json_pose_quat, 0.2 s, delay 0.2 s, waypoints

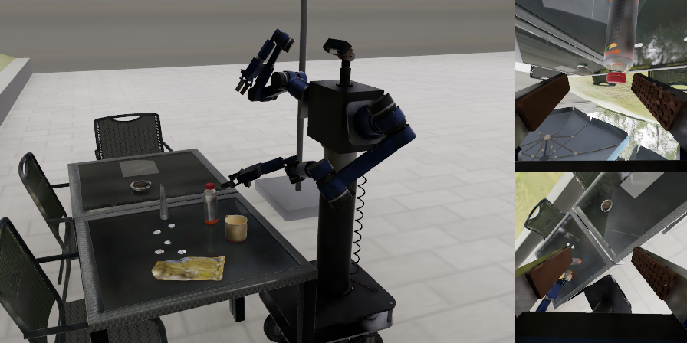R 236 -507 497, 57 -2 -82, -53 -78 -34, 75. L 419 -143 185, 64 -63 -44, 66 74 -11, 74. Camera 941 1675 922, -32 -88 -34, -94 34 0
{"right": {"position": [0.236, -0.507, 0.497], "rotation": [0.089, -0.898, 0.322, -0.287], "gripper": 0.075}, "left": {"position": [0.419, -0.143, 0.185], "rotation": [0.476, 0.277, 0.802, -0.230], "gripper": 0.074}}

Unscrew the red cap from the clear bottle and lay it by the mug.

{"right": {"position": [0.237, -0.507, 0.497], "rotation": [0.088, -0.898, 0.322, -0.287]}, "left": {"position": [0.417, -0.110, 0.137], "rotation": [0.448, 0.275, 0.836, -0.154], "gripper": 0.075}}
